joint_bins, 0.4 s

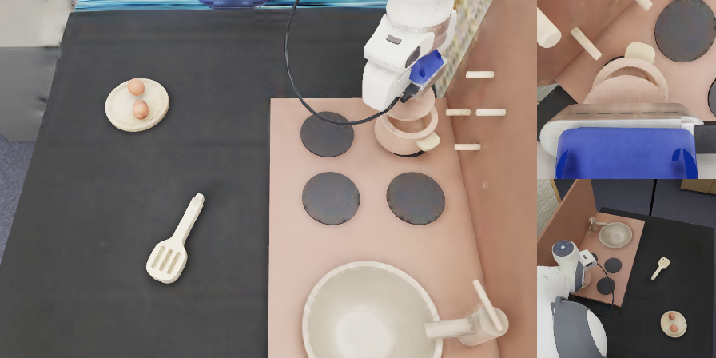R joints 59 18 -22 -132 20 157 17, 455 319 149, 12 12 -98, 74 -68 1, 7. Camera 944 103 758, -46 -2 -89, -1 100 -2

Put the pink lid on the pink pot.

126 133 131 131 132 130 126 0
